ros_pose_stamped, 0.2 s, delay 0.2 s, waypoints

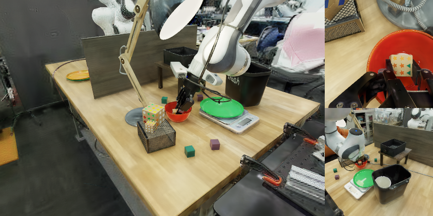R 523 114 36, 22 38 -90, 84 -54 -2, 30. Camera 29 567 434, 69 -53 -49, -61 -79 -2
pose: {position: {x: 0.5234, y: 0.1137, z: 0.0358}, orientation: {x: -0.856, y: -0.466, z: -0.191, w: 0.117}}
gripper: {position: 0.0299}

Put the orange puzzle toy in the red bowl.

pose: {position: {x: 0.5322, y: 0.1135, z: 0.0285}, orientation: {x: -0.855, y: -0.465, z: -0.201, w: 0.108}}
gripper: {position: 0.0000}
